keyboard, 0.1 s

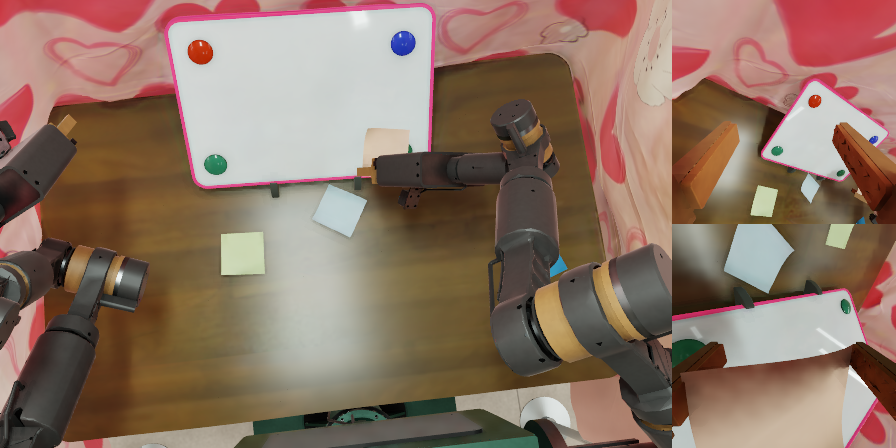R 73 982 257, -64 75 18, -77 -62 -16, 69. L -351 760 244, 11 65 75, 82 -49 30, 53. Camera 1132, 0 98 17, 100 0 0

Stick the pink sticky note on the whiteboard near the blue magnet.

R> a6 r7 w19 k1 q1 l1 x11 L> x1
